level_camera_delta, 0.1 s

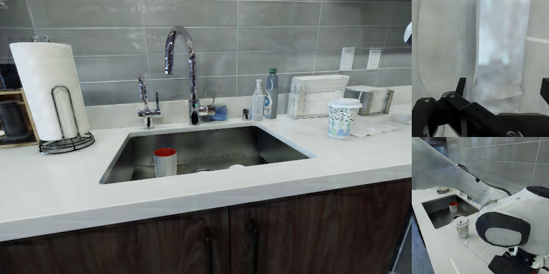R 825 173 726, 2 100 -1, -95 1 -32, 88. Camera 231, -1 32 95, 100 4 0

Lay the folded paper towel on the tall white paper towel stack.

R499540497501502502500
